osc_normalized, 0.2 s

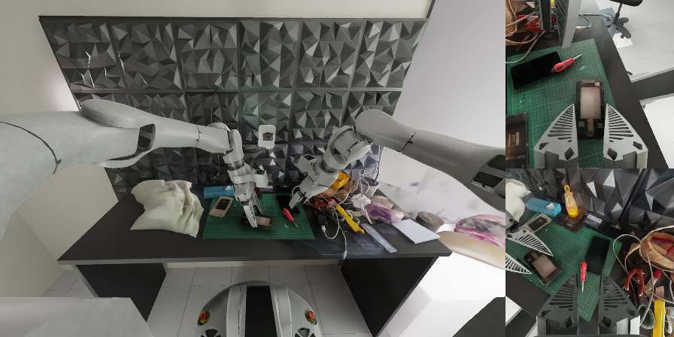R 335 -168 94, 38 21 -90, 48 -88 0, 56. L 306 5 41, -9 -30 -95, -96 26 1, 70. Base. Camera -241 25 553, 89 -1 -46, -1 -100 0

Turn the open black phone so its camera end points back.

[-0.058, 0.000, -0.075, -0.011, 0.039, 0.003, 0.07, 0.017, -0.001, 0.010, 0.008, -0.010, 0.228, -0.08, 0.000, 0.000, 0.000]
